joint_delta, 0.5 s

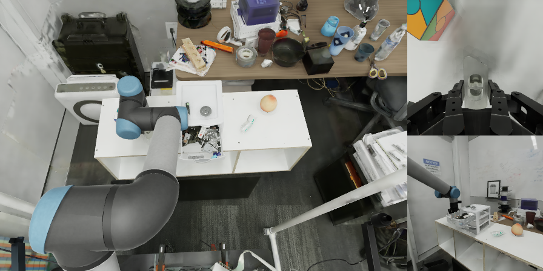R joints -179 -55 87 -122 -90 -24, 672 148 350, 0 0 -100, 42 -91 0, 32. Camera 158 -86 1303, 45 0 -89, -1 -100 0

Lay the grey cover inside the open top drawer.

R440351563587500528468
